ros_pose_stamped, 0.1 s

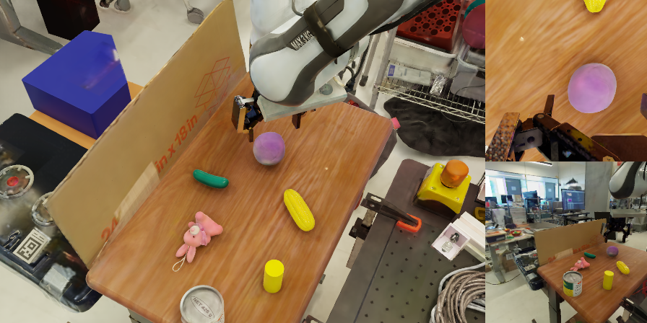R 569 -124 83, 0 -1 -100, 61 79 -1, 88. Camera 283 453 797, 32 -53 -78, -85 -52 0
pose: {position: {x: 0.5688, y: -0.1241, z: 0.0827}, orientation: {x: 0.324, y: 0.946, z: -0.004, w: 0.001}}
gripper: {position: 0.0882}

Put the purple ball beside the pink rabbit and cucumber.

pose: {position: {x: 0.5707, y: -0.1248, z: 0.0828}, orientation: {x: 0.334, y: 0.943, z: -0.002, w: 0.000}}
